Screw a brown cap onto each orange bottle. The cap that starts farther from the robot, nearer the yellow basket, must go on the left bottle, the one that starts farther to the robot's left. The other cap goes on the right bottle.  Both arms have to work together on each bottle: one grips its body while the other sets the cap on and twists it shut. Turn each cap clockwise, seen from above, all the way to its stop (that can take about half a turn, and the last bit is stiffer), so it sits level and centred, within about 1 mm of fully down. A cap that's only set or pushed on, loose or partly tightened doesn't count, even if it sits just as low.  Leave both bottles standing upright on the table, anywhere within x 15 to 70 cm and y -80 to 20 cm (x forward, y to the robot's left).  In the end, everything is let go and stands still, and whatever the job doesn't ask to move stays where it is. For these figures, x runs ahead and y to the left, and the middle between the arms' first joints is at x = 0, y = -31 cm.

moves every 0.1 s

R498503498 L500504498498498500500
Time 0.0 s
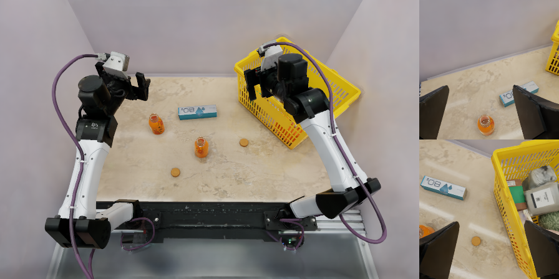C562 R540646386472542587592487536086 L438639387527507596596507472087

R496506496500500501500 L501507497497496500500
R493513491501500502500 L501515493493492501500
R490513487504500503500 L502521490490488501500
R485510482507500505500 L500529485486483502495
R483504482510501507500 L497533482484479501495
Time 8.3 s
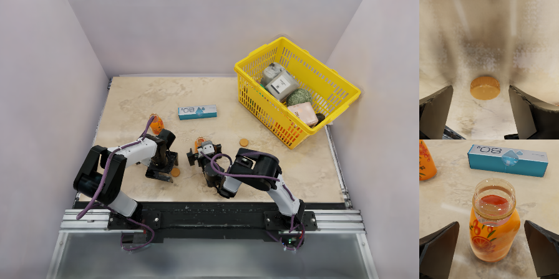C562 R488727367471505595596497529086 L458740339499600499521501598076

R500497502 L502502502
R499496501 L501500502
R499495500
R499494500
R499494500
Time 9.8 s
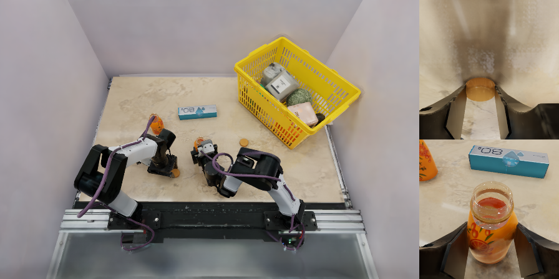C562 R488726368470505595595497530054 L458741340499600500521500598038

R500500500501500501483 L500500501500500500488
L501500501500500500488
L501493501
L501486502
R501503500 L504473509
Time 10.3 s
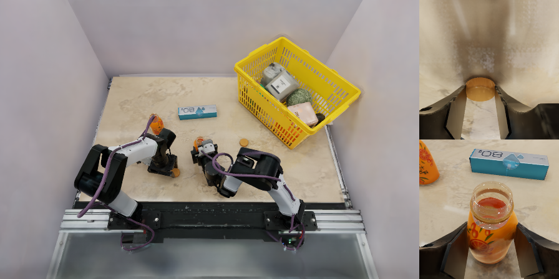C562 R488725368470504595595499530054 L459740340499600500521500598038

R501504500 L507461513
R501505500 L505466510
R501506500 L506466510
R501506499 L506467507497499501490
R501504500 L508463511497499501490
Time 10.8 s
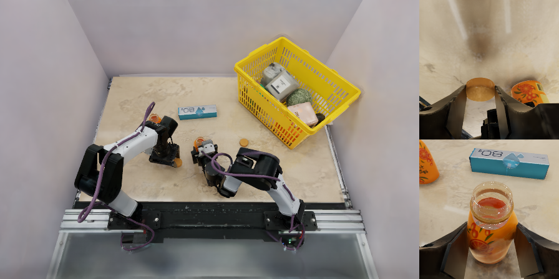C562 R488726368470504595595499530054 L462727348501600503521497598038

R501502500 L512461517497499501490
L512464515496499502490
L513466513495499502490
L517468512496499502490
L520469511496498502490
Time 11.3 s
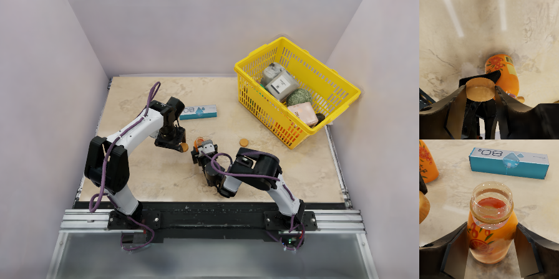C562 R488726368470504595595498530053 L470714359501600504520496598038

L521473510496498502490
L521480508495497502490
L519486504495496502490
L516490502496496502490
L514492500496496502490
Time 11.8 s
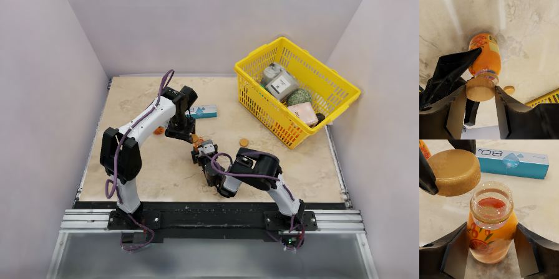C562 R488726368470504595595498530053 L480708365500600502519498598038

L508493498497497502490
L506495498498497501490
L505498497498497501490
L506498498498497501490
L507498499
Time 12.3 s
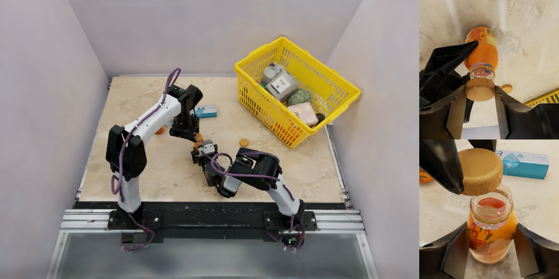C562 R488726368470504595595498530053 L484708366500600501516499599038

L507498500
L505497498
L503498498
L502500497
L500499497
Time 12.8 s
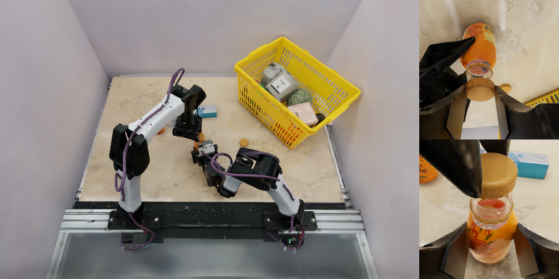C562 R488726368470504595595498530053 L486709367499600501515499599038

L499499497
L499498497
L499498497
L499498497
L499498497
L499498497
L499498497
L499498498
L499498498
L499498499
L500498499
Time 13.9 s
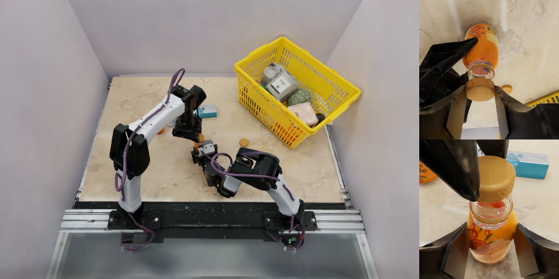C562 R488726368470504595595498530053 L486709366499600500515501599038

hold
L500498500
L500498501
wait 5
R500502500 L501500501
R500503500 L501502501
R500503500 L502506501
R500503500 L503509501
R500503500 L503514501
R500503500 L502519500
R500502500 L502522500
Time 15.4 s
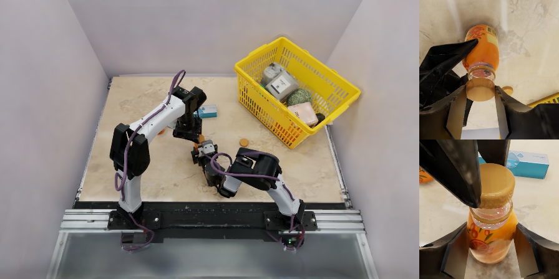C562 R488726368470504595595498530053 L486711366499600499515501599038

R500502500 L502522501
R500502500 L502519502
R500502500 L500519500
R500502500 L500514500
L500512499
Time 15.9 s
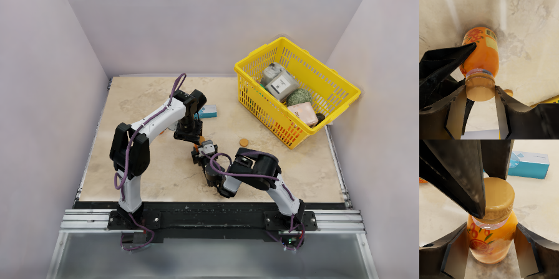C562 R488726368470503595595499530053 L486714366500600500515500599038

L499512498499508501490
L499512499499516501490
L499512500500523501490
R500502500 L500512501499529501490
R500502499 L502511501499532501490
R500502500 L502511501498533501490
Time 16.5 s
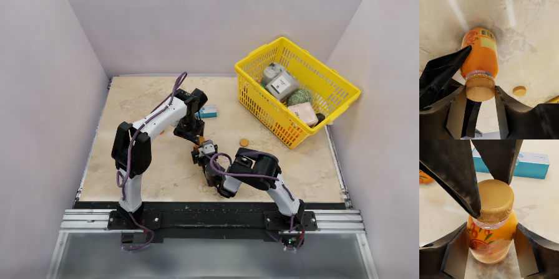C562 R488726368470503595595499530053 L487715367499600502538498592038

L502510500498533501490
R500502499 L502510500498533500490
R500503499 L502510500498534500490
R500503500 L502510500498534500490
R500504500 L502510499498534501490
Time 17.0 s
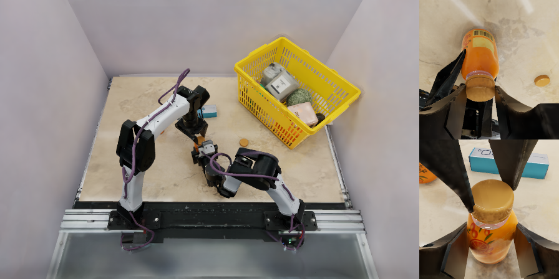C562 R488726368470503595595499530053 L487715367500600502568498573038

R500505499 L502510499497533501490
R500505499 L501510500498533501490
R500506500 L501510500498534501490
R500507500 L501510499498534501490
R500507500 L501510499498535502490
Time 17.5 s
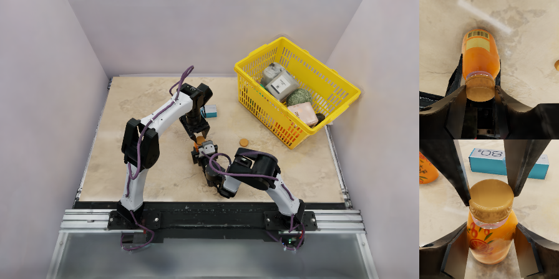C562 R488726368470503595595499530053 L488715368501600502589499546038

R500507499 L501507498498527502490
R500507499 L500504498498519501490
R500507499 L500501498498512501490
R500507499 L500500497498509501490
R500508499 L500501497498507501490
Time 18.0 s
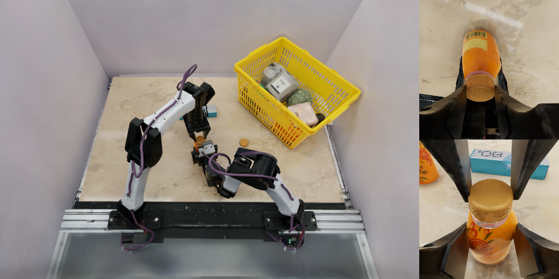C562 R488726368470502595595499530053 L488715368500600501595500532038

R500507499 L500501497499505501490
R500508499498500498490 L500501497499505501490
R501507499498500498490 L500501497499504501490
R501506499 L500501497498504500490
R501506499 L500501497498504500490
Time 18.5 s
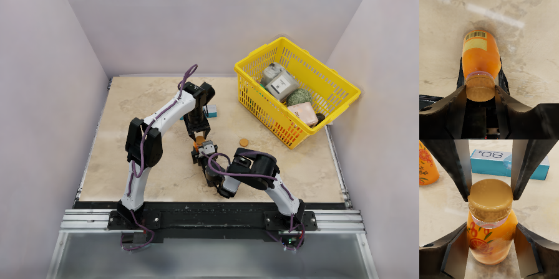C562 R488726368470502595595500530053 L488715368500600501596500530038

R501506499 L500500497498503500490
R502506500 L500500497
R502506500 L500500497
R502506499 L500500497
R501506499 L500500497
R501506499 L500500497
R501506499 L500500497
R501506499498500497490 L500500497
R501505499 L501502498499508500490
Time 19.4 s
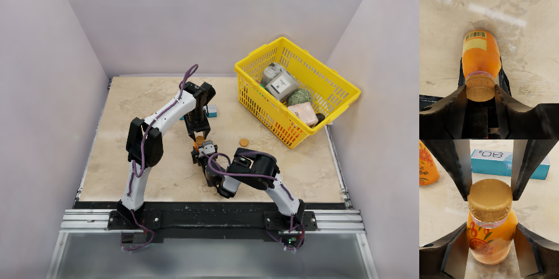C562 R488726368470502595595500530053 L488715368500600501596500527038

R501506499498500497490 L501503499499516500490
R502507499 L502503499499524500490
R502509499 L502503499499528500490
R502509499 L502503499499531500490
R502509499 L502503499499532500490
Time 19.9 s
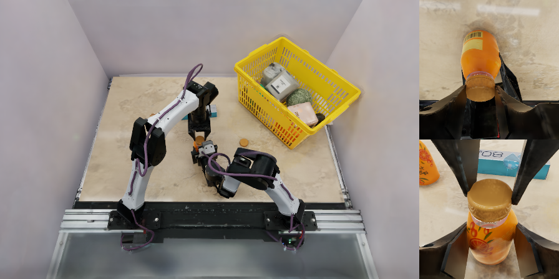C562 R488726368470502595595500530053 L488715369500600500600500501038

R502509499499500497490 L502503498500532500490
R502509499499500497490 L502503498500533500490
R502509499499500497490 L502503498500533500490
R502509499498499497490 L502503498499535500490
R502509499498499497490 L502503498499527500525
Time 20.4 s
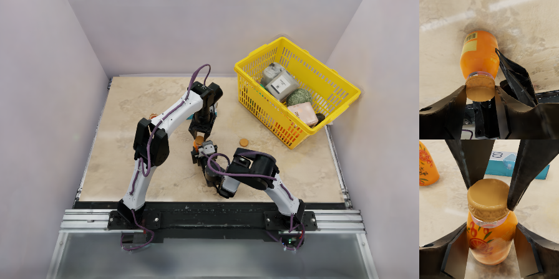C562 R488727368471502596596501529053 L489715368500600500595500468039

R502509499498499497490 L501503498499519500525
R502509499498499497490 L500503499500512500521
R502509499498499497490 L500504507503505500500
R502509498498499496490 L500505512505502500500
R502509498498499496490 L500505514505500500500
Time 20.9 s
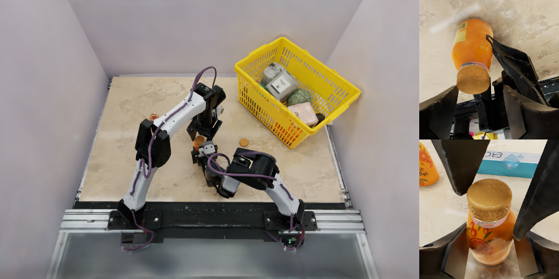C562 R488727368471502596596501529053 L489714364499600495589498455061

R502509498499499496490 L500505513505499500500
R502509499499499496490 L498505511504490500512
R502509499499499496490 L495505510504481500512
R502508498498499496490 L495505507503459501515
R502508498498499496490 L494503504501440502507
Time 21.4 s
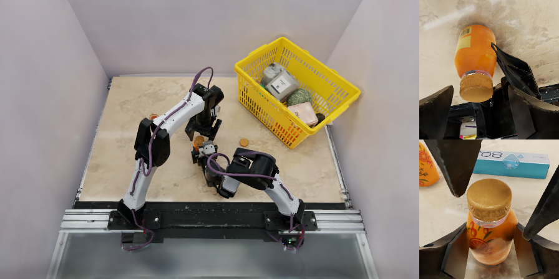C562 R488727368471501596596502529053 L488717366499600495595499470076

R502509498498499496490 L497497504503426501505
R502508498499499495490 L501492505505418501500
R502508498499499495490 L502490507506428500495
R502508498499499495490 L502488508507441499495
R502508498499499495490 L500487508507461499480
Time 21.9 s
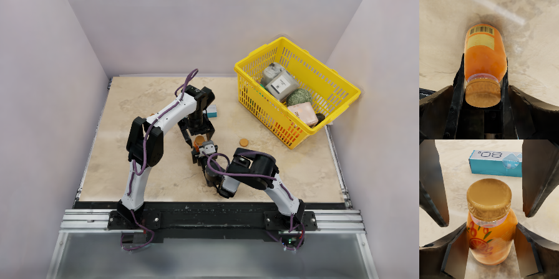C562 R488727368471501596596502529053 L487719365498600494590504544072

R502508498499499495490 L499488506505475499483
R502508498499499495490 L500489506505486499488
R502508498499499495490 L499490505504491499500
R502508498499499495490 L498490504504493499500
R502508498499499495490 L497490503504495499500
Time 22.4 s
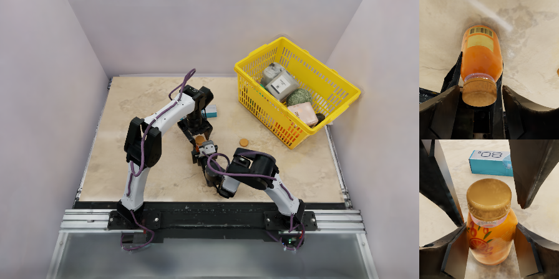C562 R488727368471501596596502529053 L488718366499600496583503556058

R502508499499499495490 L497491502503496500500
R502509498499499495490 L497493502503498500475
R502508498499499495490 L498497501501499500475
R502508498499499495490 L498501500500500501482
R502508499499499495490 L498502499499500501495
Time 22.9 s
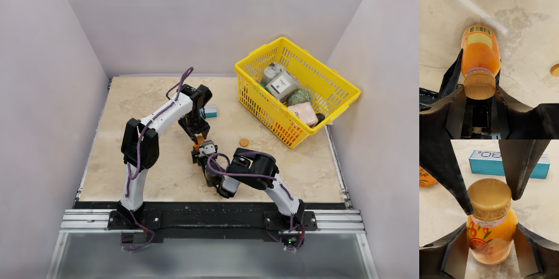C562 R488727368471501596596502529053 L488715367500600499581500559039

R502508498499499495490 L498502499499500501495
R502508498499499495490 L498502499499500501495
R502508498499499495490 L499504500500508501505
R502509498499499495490 L500505500500515501500
R502508498499499495490 L500505501500522501500
R502508498499499495490 L501505501500529501500
R503508498499499495490 L502505501500534501500
R503509498499499495490 L503505502500537501500
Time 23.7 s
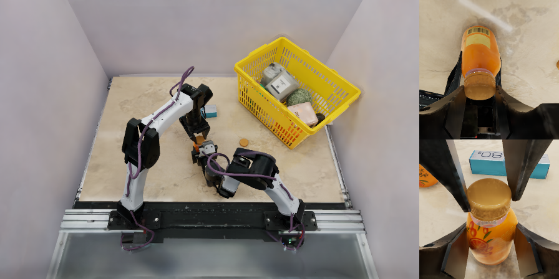C562 R487727368471501596596502529053 L488715367501600500588500547039

R503509498499499495490 L503505501500539501500
R502509498499499495490 L503505501500540501500
R502509498499499495490 L503505501499540501500
R503509498499499495490 L504505501499539501500
R503508498499499495490 L504505500499538501500
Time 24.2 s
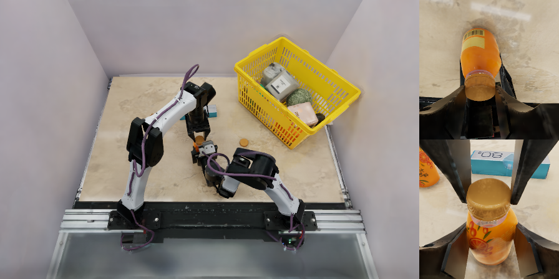C562 R487727368471501596596502529053 L488715368501600500599499515039

R503508498499499495490 L504506499499537501500
R503508498499499495490 L505506498499538501500
R503508498499499495490 L505506498499540501490
R503509498499499495490 L505506497499541501490
R503509498499499495490 L505506497499542501490
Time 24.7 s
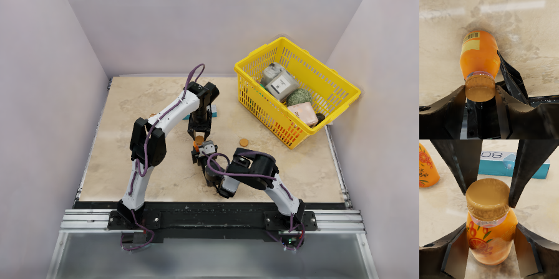C562 R487727368471501596596502529053 L488715369501600501599499487039

R503505498499499495490 L505505496498534502490
R502502498499499495490 L504504496498526502504
R503501498499499495490 L503503495497519502500
R503501498499499495490 L503503495497515502500
R503501498499499495490 L502503495497512502500
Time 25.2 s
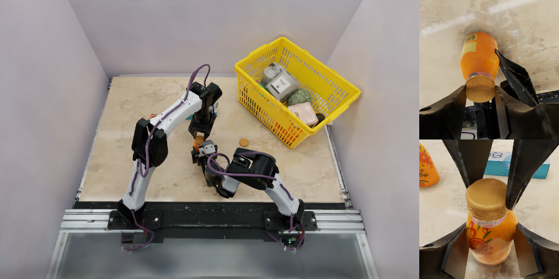C562 R487727368471501596596502529053 L489715369501600502595499469038

R503501498499499495490 L502503495497511502500
R503501498499499495490 L502503495497510502500
R503501498499499495490 L502503495497510502500
R503501498499499495490 L502503495497510501500
R503501498499499495490 L502504495497509501500
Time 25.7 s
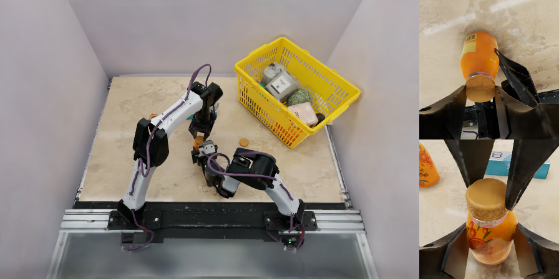C562 R487727368471502596596502529053 L489715369501600501594500466038

R503501498499499495490 L502503495497507501500
R503501498499499495490 L502503496497506501500
R503501498499499495490 L501503496498504500500
R503501498499499495490 L501503496498503500500
R502501498499499495490 L500503497
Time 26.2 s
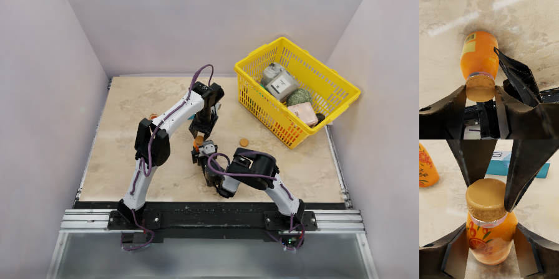C562 R487727368471502596596503529053 L489715369500600500592501462038

R502501498499499495490 L500503497
R503501498499499495490 L500503497
R502501498499499495490 L500503497
R503501498499499495490 L500503497
R503501498499499495490 L500502497
R502500498500499495490 L500502497
R502500498500499495490 L500502498
R503500498500499495490 L500502498
R503500498500499495490 L500502498
R503500498500499495490 L500502498
R503500498500499495490 L500502498
R503500498500499495490 L500502498
R503500498500499495490 L500502498
R503500498500499495490 L500502498
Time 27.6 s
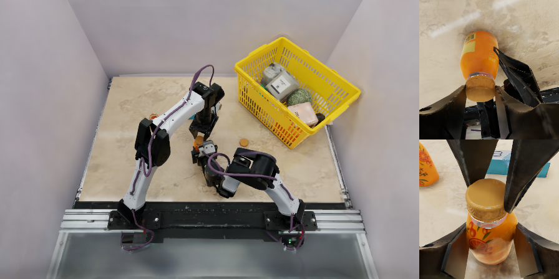C562 R487727368471502596596503529053 L489715369500600500592501460038

R503500498500499495534 L500502498499499500520
R503500498500499495534 L500502498499499500520
R503500498500499495529 L500501499499497500516
R499485501503499503500 L502497506502494498500
R495475503506500508500 L503496509504493497500
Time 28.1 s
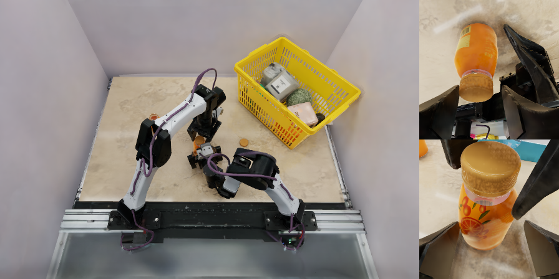C562 R490734367470512595595491531085 L488717365497600496589501455057

R494473504506500510500 L503496510504493498500
R495473504506500510500 L502496509503494498500
R497473498505501511500 L502493509503492498500
R499475491505500510500 L501490509503491499500
R504477477504501509500 L502485508502487499500
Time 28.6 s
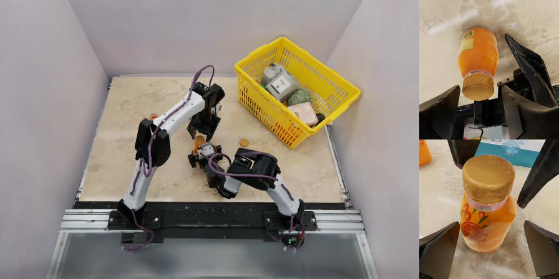C562 R490731366470509595595493531085 L489714368500600500593500462057

R509481466503501507500 L502481507500483500500
R513483461500501505500 L497480506501479501500
R516482464498501505500 L492481505502477501500
R521483480492501504500 L482487502506479501508
R523490491487500502500 L477487504512481501508
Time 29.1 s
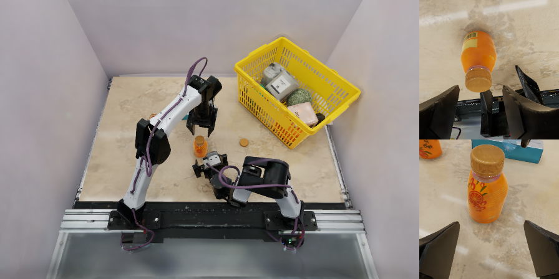C562 R495725353466511594594494534085 L488710370500600501599500485062

R525499503480498497495 L471486506520484500514
R525508509476495494495 L471480515530487498509
R527518512472493489493 L471479522535488497513
R526525508470490487500 L472482526537489498508
R522527505469489485500 L473489528537489499510
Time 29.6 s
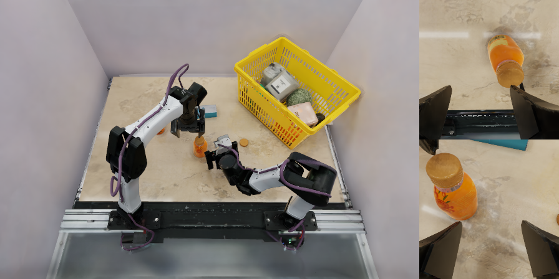C562 R507723359466535587593497538078 L476708369498597525600502501080

R517520505469489487500 L474495526537489501505
R513513506470489488500 L474499523537489502505
R513509506470489488500 L475500522538488502500
R515509505471489487500 L477500520539488503500
R516509504472489486500 L479500519539488503500
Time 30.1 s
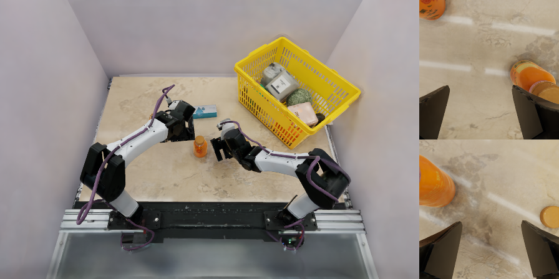C562 R515725366466565568589498546078 L464714369490584553599504513085

R518511503472489485500 L480499519539488504500
R519515503471489484500 L481498518539488504500
R522515503471489483500 L481495519540488505500
R523512504472489483500 L482492519540487505500
R525510504473489483500 L483489520540487505500
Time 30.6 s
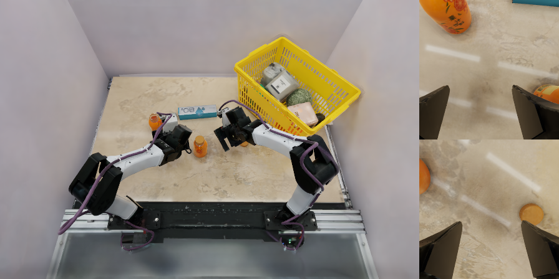C562 R523726372474587543584498554078 L456723369477561576597506524085

R526510504473489483500 L484486520540487506500
R527509503474490483500 L485485518538487507500
R525509501476491484500 L486487516534487508500
R522507498479492486500 L487486512529488507500
R519506495482493488500 L488483510526489505500
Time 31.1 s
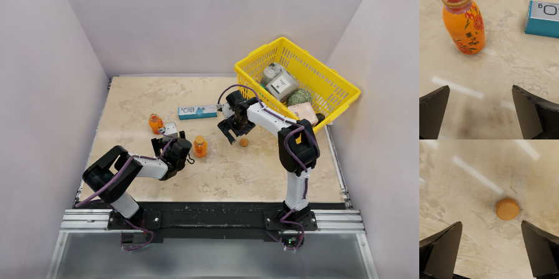C562 R531728377487597518579498562078 L451727373465532588594506535085

R516504495484494489500 L490480507523491503500
R514503497486495491500 L491482504520492503500
R513503499488496491500 L492485501517493503500
R512504499490497493500 L492486500514493503500
R512504499491498493500 L492487498513494503500
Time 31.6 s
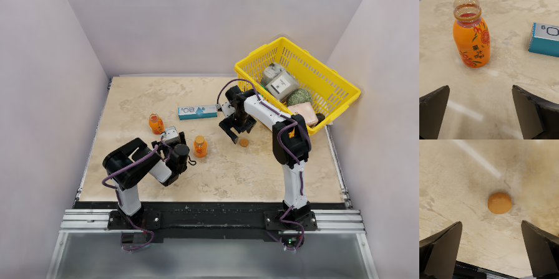C562 R534728378494600506575500566078 L449726376459515590591504540085

R512504500491498492500 L492488498512494502500
R510503501492499493500 L492490496510495502500
R508504500494499494500 L493490495508496501500
R508504497495500495500 L495489495506496500500
R506503497496500496500 L496490495504497500500
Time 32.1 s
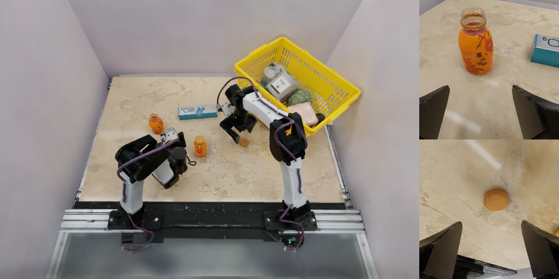C562 R536728378497600501574501568078 L448725376457507590590502543085

R505503499497501497500 L496493494503497501500
R504503500498501497500 L497495494
R504503500498501497500 L497496495
R503503500 L497499496
L498500498
